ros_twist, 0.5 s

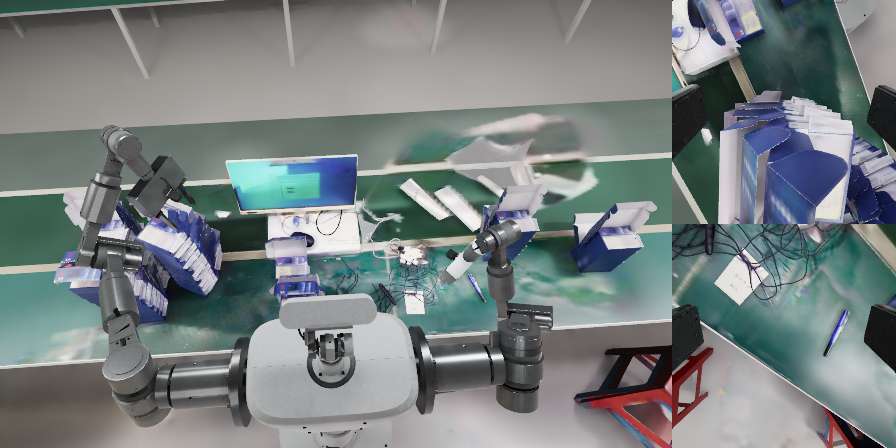R 391 -432 319, 21 0 -98, 63 -77 14, 94. L 538 437 536, -10 -24 -96, -92 40 0, 94. Camera -178 -5 1556, 53 -3 -85, -6 -100 -1

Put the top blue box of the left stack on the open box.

right_twist: {linear: {x: 0.000, y: 0.000, z: 0.000}, angular: {x: 0.00, y: 0.00, z: 0.00}}
right_gripper: {position: 0.093}
left_twist: {linear: {x: -0.011, y: 0.012, z: 0.009}, angular: {x: 0.02, y: 0.00, z: -0.02}}
left_gripper: {position: 0.092}
